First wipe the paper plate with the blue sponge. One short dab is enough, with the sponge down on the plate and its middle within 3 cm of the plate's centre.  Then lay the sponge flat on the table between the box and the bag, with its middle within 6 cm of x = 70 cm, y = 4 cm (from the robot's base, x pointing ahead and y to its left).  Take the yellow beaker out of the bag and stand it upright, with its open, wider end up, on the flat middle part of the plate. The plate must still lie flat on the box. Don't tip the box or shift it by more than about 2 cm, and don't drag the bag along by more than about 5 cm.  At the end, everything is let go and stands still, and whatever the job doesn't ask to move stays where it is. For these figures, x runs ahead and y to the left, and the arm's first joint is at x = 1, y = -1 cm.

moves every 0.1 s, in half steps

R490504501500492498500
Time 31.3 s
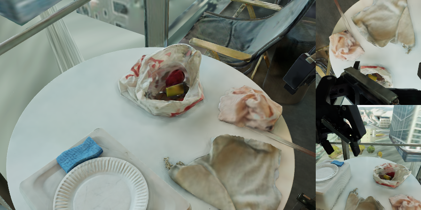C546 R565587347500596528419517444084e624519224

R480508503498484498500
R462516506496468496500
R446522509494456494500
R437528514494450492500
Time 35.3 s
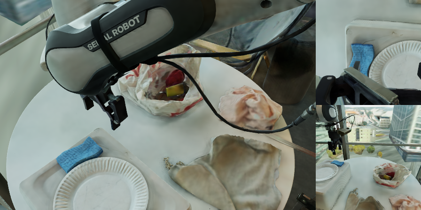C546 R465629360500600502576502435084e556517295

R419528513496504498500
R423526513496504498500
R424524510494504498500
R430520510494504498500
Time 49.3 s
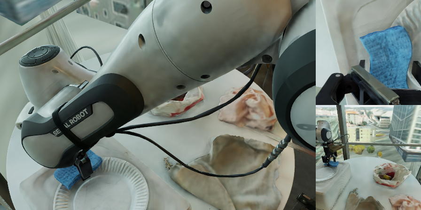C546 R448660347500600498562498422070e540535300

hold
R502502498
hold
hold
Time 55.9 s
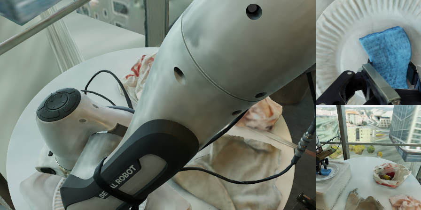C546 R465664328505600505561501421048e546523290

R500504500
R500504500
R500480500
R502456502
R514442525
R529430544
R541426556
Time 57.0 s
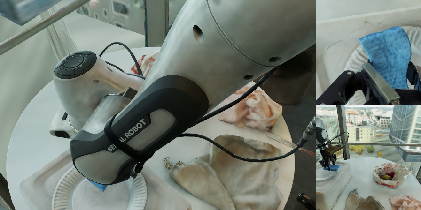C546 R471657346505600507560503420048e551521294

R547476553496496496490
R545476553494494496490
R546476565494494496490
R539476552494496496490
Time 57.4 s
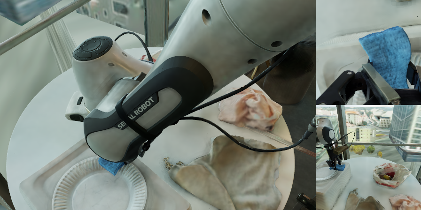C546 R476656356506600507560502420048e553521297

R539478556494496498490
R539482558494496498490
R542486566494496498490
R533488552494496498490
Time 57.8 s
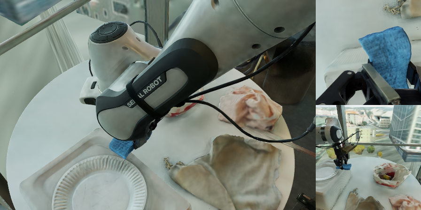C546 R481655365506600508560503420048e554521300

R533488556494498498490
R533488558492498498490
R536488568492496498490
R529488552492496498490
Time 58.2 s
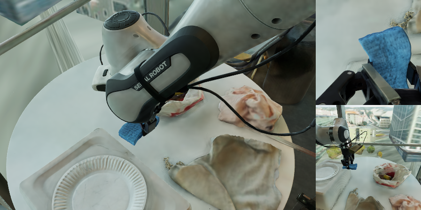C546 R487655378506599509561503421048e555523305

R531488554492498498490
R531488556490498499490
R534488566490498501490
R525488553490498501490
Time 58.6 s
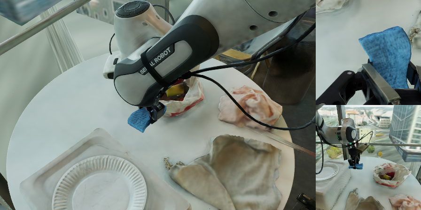C546 R493655389507599509561503421048e556525309

R525498555490498501490
R525506555490498501490
R528514562490498503490
R521510549490498503490
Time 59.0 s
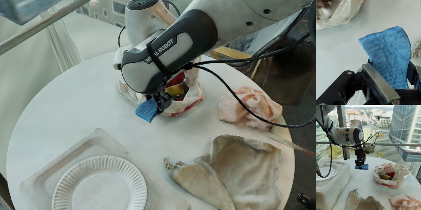C546 R498657399508599509561502421048e556529314

R516530541490498503490
R510546533490498503490
R506562532490498503490
R499550522492498504490
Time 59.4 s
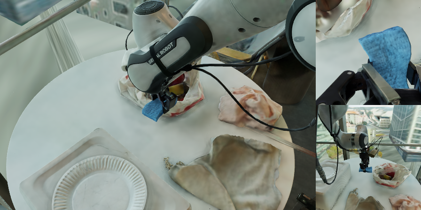C546 R502665405510599507561500421048e555535319

R493558516492498506490
R487564511494498508490
R484574507494498508490
R482558503494498508490
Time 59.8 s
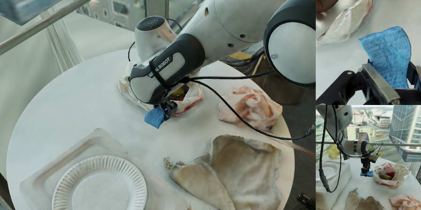C546 R503676407510599507561499421048e553542323

R482564503494498508490
R480566503494500508490
R480570503494500508490
R482552503494500508490
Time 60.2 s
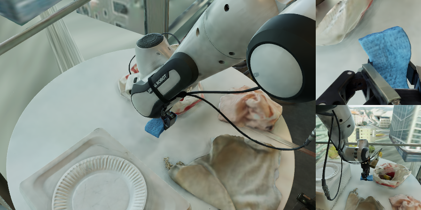C546 R502688407511599507562499421048e550550326

R482548505495500510490
R482538505495502510490
R482532505495502510490
R482528503494502508490
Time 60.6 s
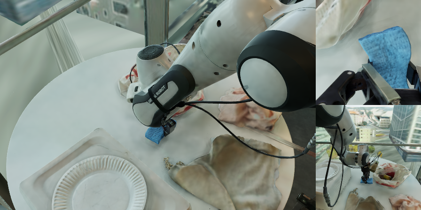C546 R502696407510599507562499422048e549556328

R482514503494502508490
R482510501496502508490
R482506501496502508490
R484504501496502508490
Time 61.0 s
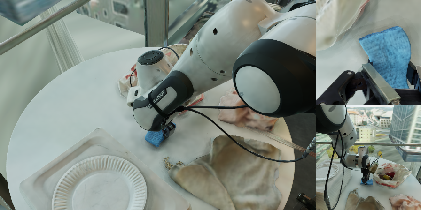C546 R502700407510599507562499422048e548560329

R484506501494502508490
R484506501494502508490
R484508501494502508490
R484504501494502508490
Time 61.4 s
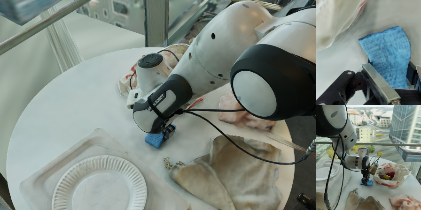C546 R502703407510599507562499422048e548562330

R484498501496502508490
R484494501496502508490
R484494501496502508490
R484494501496502508490
R486494501496502508490
R488494499496502508490
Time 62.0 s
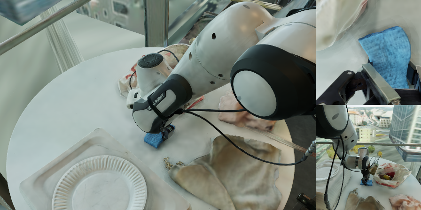C546 R501703408509599506562500421048e549562330

R492496498496502506490
R496496498
R498496498
R500496498
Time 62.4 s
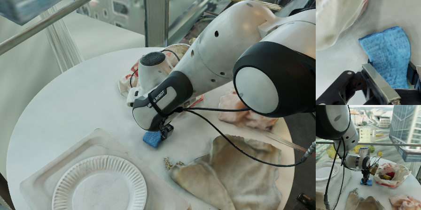C546 R500702408506600505561500421048e549562331

R500496498
R502498498
R502498498
R502498498
R502498498
R502498498
R502498498
R502498498
R502498498
R502498498
R502498498
R502498498
R502498498
R502498498
R502498498
R502498498500500500521
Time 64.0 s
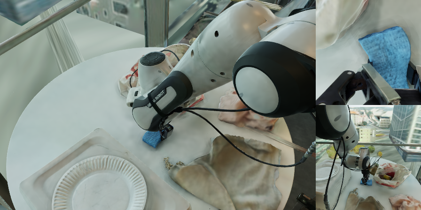C546 R500702408506600505561500421048e549562331

R502498498500500500521
R504498498500500500521
R502498498500500500515
R502498498500500500507
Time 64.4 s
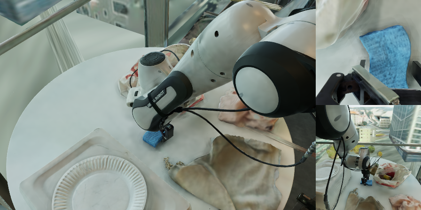C546 R500702408506600505561500421069e549562331

R502498498
R502498498
R502498498
R502496498
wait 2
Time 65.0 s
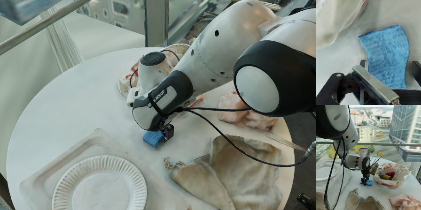C546 R500702407506600505561500421068e550562331

hold
R498478500
R498456498
R496418496
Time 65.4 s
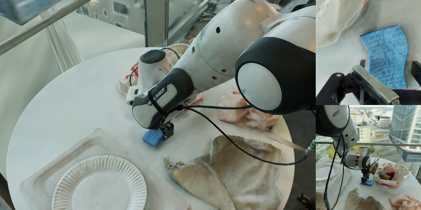C546 R500699408506600506561501421068e550559330

R496384494
R506366508498504502500
R517360523500508506500
R533388544501512510495
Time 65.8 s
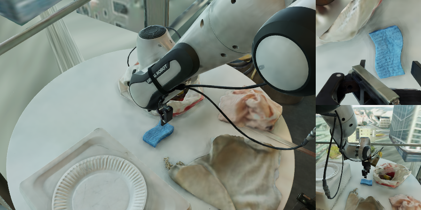C546 R499680411504600507560504420068e553548328

R543422558501514514495
R546450565499514516500
R542474572501514518500
R537484578501514520500
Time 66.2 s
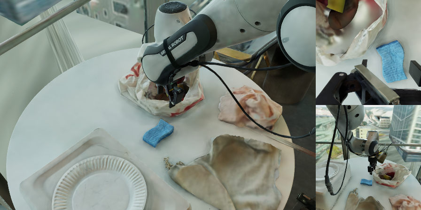C546 R507671420498600508553508416063e560543329

R527488587503514522500
R522492597505514524500
R518498605507516524500
R518506609507516522500
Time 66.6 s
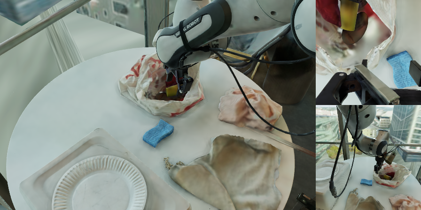C546 R514667431489599509545513412063e567543333

R514516607507514522494
R510520602507512520494
R505522592507510518495
R501522582507510516500
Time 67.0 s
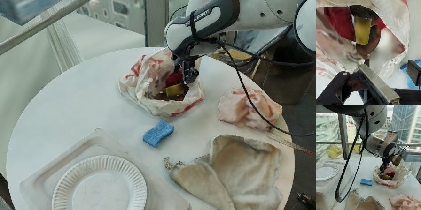C546 R518667441483598512539518410057e571548337

R496520570507508514500
R491518557507506512500
R491516553507504510500
R493514549507504510500
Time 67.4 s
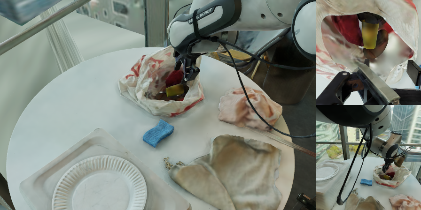C546 R519667446481597513536520409057e572551339

R495514548507504510500
R499514548505504510500
R501514548505504510500
R501516548505506510500
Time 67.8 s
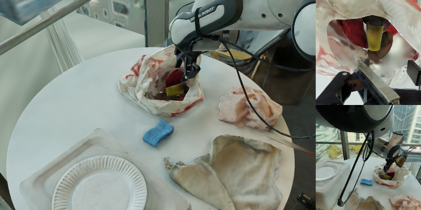C546 R520667449479597514534521408057e573552340

R498516542504504508500
R494516536504502506500
R492516531504502506500
R492514527504502506500
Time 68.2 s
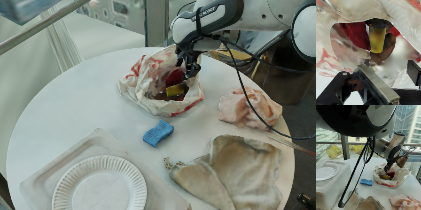C546 R520667450478596515533522408057e574554341

R494514526504502506500
R494514526504502506500
R496512526504502504500
R497508522
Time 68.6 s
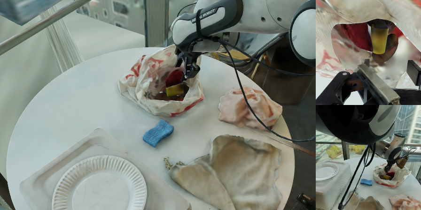C546 R520669452477596516532523408057e574556342

R497500516
R496496508
R496494502
R498494498
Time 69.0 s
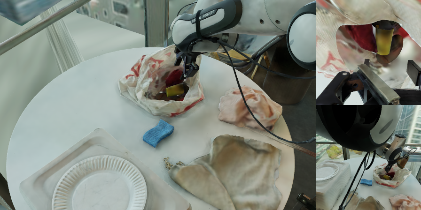C546 R519669454476595517532525408057e574558343

R500496496
R504500494
R504500494
R504500494
R504500494
R504500494
R504500494
R504500494
R504500496
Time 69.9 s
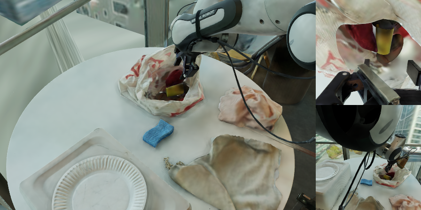C546 R519669454476595517532525408057e574558343

R504498496
R502496498
R502496498
R502496498
R502520502
R500546504
R499574510
R495598518
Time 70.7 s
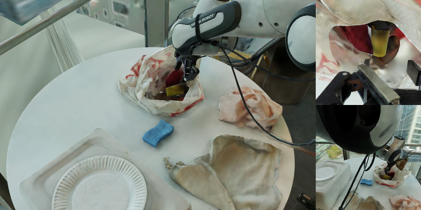C546 R519674452477596515533522408057e574560343

R493592524500502502500
R490588535
R486580541
R486558539
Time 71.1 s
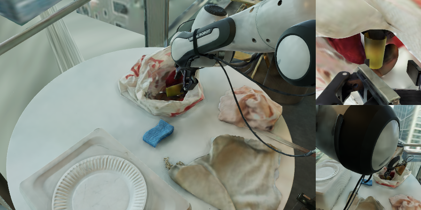C546 R520685453477596514532521408057e573569345

R484554537
R484550535
R486548531
R488544527
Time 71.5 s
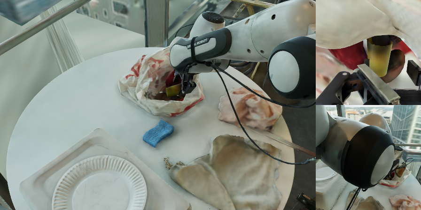C546 R519691455477596516532523408057e572577346

R489540523
R491536523
R491532521
R493532518
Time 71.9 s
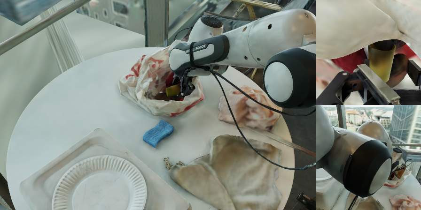C546 R518695457477596516532523408057e572582346

R493532518
R493532516
R495526514
R495522512
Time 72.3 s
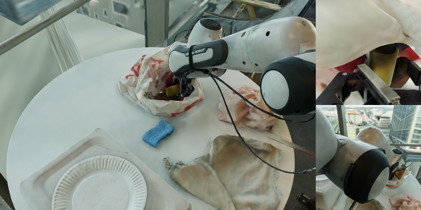C546 R518697458477596516532523408057e572586346

R497516510
R497512510
R496512508
R496512508
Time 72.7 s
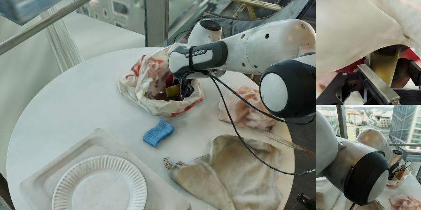C546 R518698457477596515532522408057e572588346

R497508510
R495500514
R495490516
R495484514
